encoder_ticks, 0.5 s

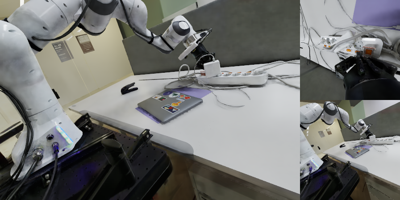R joints 2 66 -17 -63 -15 129 7, 751 -207 60, -2 -46 -89, 5 89 -46, 0. Camera -30 -608 320, 57 74 -35, 68 -67 -31
2069,2803,1859,1331,1881,3515,2124,0

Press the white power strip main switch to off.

2126,2692,1847,1161,1868,3556,2154,0
